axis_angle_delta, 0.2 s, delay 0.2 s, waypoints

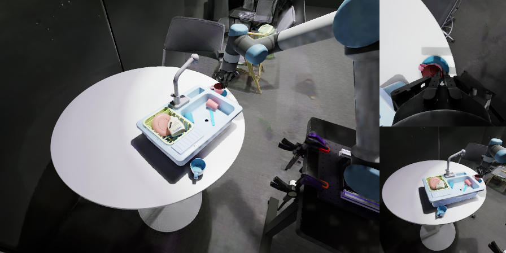R 653 -249 57, 8 -1 -100, -79 -61 -6, 5. Camera 436 586 658, 30 -60 -74, -89 -45 0

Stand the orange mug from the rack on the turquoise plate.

position: 0.0 0.1 -0.3; rotation: 0.39 -0.67 0.63 0.6; gripper: 2.3
